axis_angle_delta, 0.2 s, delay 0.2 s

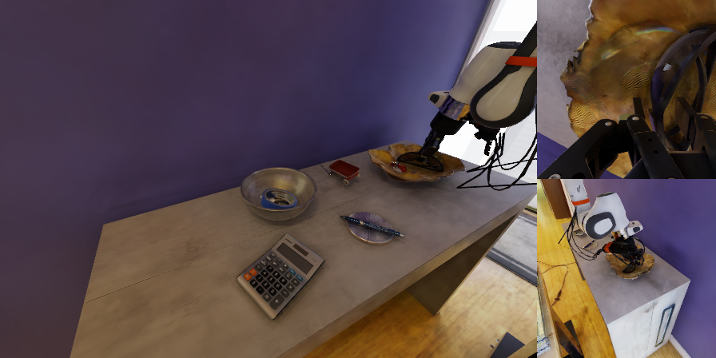R 528 -77 48, 27 -13 -95, -40 89 -24, 34. Camera 221 715 382, 74 -41 -53, -50 -86 -2

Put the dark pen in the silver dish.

position: -0.9 0.8 3.7; rotation: 0.02 1.00 -0.05 0.1; gripper: 2.6
